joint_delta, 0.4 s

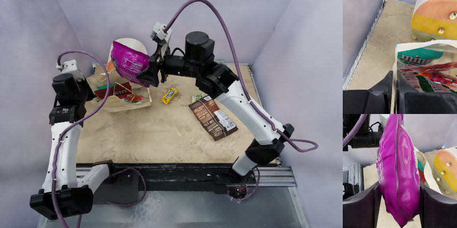R joints 47 96 115 -24 -28 0, 272 104 466, 25 96 -9, 97 -26 -5, 51. L joints 10 58 62 -27 -6 -6, 327 375 292, 88 25 -41, 30 -95 5, 4. Camera -108 12 857, 48 0 -88, 0 -100 0

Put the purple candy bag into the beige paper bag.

R489519414593481520494 L500500500500500500496
